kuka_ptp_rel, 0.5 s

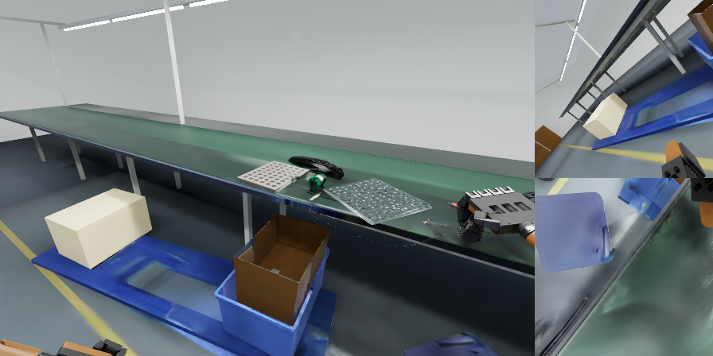R joints 99 -44 75 84 -63 -35 -75, 748 -608 22, 25 4 -97, -77 61 -18, 22, tips -96 -80 142, -88 -103 141, -63 -117 138, -37 -90 43, -19 -109 34. L joints -74 -79 -146 81 -72 -107 11, 571 502 -292, 88 28 -38, 27 -96 -7, 151, tips -94 46 167, -183 208 115, -159 231 111, -37 91 42, -18 109 35. Torso joints 250. Base. Camera 82 1 492, 92 1 -40, 1 -100 -1

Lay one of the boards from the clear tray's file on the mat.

R: PTP_REL {A1 -1.76, A2 0.65, A3 1.84, A4 -0.69, A5 -1.22, A6 2.41, A7 1.77}
R: GRIP(20.5)
